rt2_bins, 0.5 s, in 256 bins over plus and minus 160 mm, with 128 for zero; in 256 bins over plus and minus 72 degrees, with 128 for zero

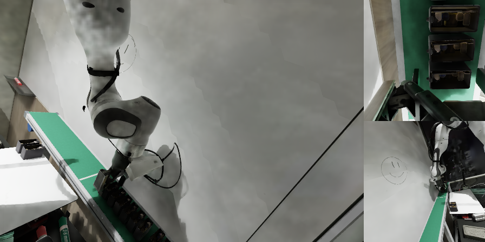R 452 -174 74, 0 0 -100, -100 6 0, 77. Camera 92 -425 511, 91 34 -23, 41 -79 45

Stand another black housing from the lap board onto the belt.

0 117 149 156 128 128 128 36
